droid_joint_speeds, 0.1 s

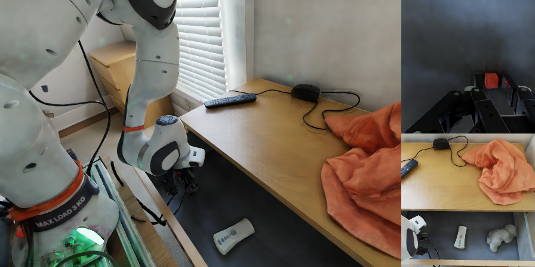R joints 17 59 -3 -147 -5 207 21, 294 76 -218, 0 0 -100, 3 100 0, 31. Camera 123 -396 432, 40 68 -61, 79 -60 -16

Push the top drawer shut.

[0.01, -0.44, -0.01, -0.31, -0.01, -0.13, 0.00, 0.66]
